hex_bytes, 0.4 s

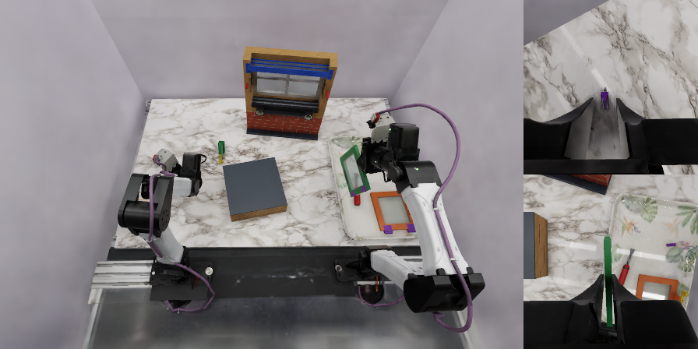R 315 713 459, -17 66 73, 98 1 22, 10. L -349 929 507, -75 47 47, 53 0 85, 32. Camera 949, 0 87 50, 100 0 0

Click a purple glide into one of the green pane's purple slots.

800800800800800800FFF7FF7FA808800800800A9C
